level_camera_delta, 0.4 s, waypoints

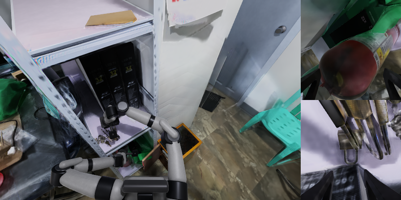R -254 760 445, -10 96 27, -94 0 -35, 43. L -213 1056 392, -2 82 58, -3 57 -82, 89. Camera 1579, -1 76 64, 100 2 0

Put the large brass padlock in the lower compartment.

R490544517500499500501
